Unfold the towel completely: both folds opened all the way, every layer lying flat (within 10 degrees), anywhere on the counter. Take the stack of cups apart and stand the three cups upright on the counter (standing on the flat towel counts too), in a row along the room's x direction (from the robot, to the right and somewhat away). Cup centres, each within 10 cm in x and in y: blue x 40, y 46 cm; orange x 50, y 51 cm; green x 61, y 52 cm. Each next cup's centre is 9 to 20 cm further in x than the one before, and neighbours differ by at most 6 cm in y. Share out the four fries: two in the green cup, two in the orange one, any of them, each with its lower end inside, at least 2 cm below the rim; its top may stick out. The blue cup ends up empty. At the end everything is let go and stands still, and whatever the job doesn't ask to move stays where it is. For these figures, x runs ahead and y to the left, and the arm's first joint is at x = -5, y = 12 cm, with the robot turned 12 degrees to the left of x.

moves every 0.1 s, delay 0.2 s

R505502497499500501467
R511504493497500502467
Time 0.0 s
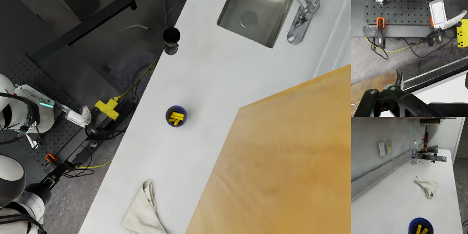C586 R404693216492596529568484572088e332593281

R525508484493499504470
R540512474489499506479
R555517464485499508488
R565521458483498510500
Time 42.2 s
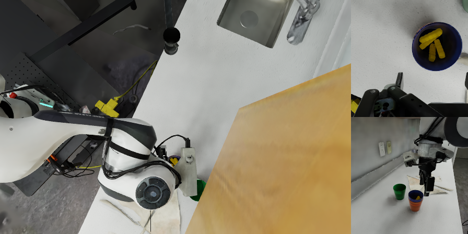C586 R490713220501600502505502400088e386597254

R501497495
R501497496
R500498498
hold
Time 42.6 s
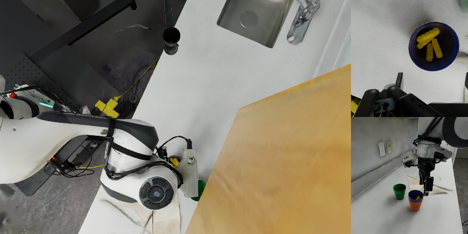C586 R490712219500600501504501400088e386597254

hold
hold
hold
R500500500500500500460
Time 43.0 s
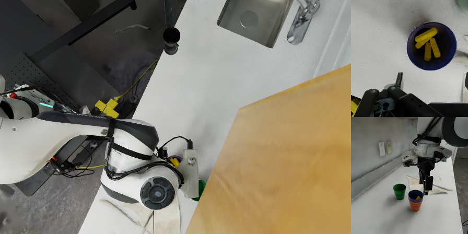C586 R490712218500600501504501400088e387597254

R500500500500500500460
R502501500500500500460
R504502500500500500460
R509505501500500500460
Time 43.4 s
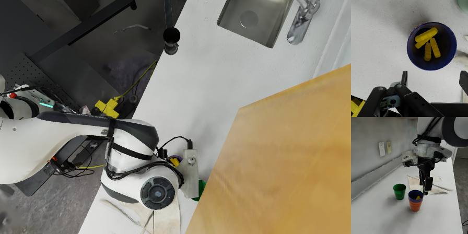C586 R490712218500600501504501400067e387597254

R514508501500500500460
R517513502500500499467
R519517501500500499476
R516520501500500499485e520511502
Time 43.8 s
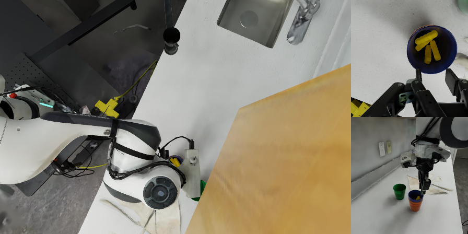C586 R492714219499600501504501400031e389598253

R514522500499500499494e519510504
R511521500
R510519501500500497500
R507515501501501496500
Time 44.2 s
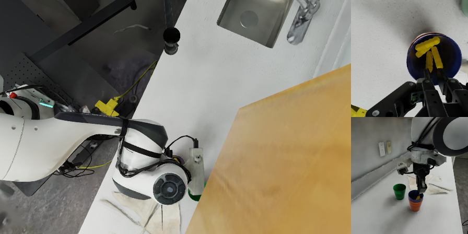C586 R494719219497600499504499400015e394601253

R505511500501501496500
R503507500502501496500
R501505501502501496500
R501503502502501496500e499498508
